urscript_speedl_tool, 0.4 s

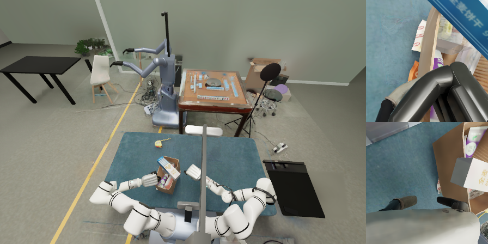R 58 1034 407, -26 96 10, -84 -28 46, 37, tips -6 96 119, -26 128 143, -27 78 76, -41 81 68, -55 74 64. L -189 1087 418, 29 86 42, 95 -29 -8, 5, tips 3 97 109, 31 105 138, 26 76 79, 40 79 71, 54 82 57. Camera 1252, 1 74 67, 100 -1 0

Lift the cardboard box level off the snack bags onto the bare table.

speedl(in_tool([-0.087, 0.167, 0.019, 0.09, -0.19, 0.08]), a=5) # right
rq_move(153) # right
set_thumb([0.000, 0.000, 0.000]) # right
set_index([0.000, 0.000, 0.000]) # right
set_middle([0.000, 0.000, 0.000]) # right
set_ring([0.000, 0.000, 0.000]) # right
set_little([0.000, 0.000, 0.000]) # right
speedl(in_tool([0.000, 0.000, 0.000, 0.00, 0.00, 0.00]), a=5) # left
rq_move(255) # left
set_thumb([0.000, 0.000, 0.000]) # left
set_index([0.000, 0.000, 0.000]) # left
set_middle([0.000, 0.000, 0.000]) # left
set_ring([0.000, 0.000, 0.000]) # left
set_little([0.000, 0.000, 0.000]) # left
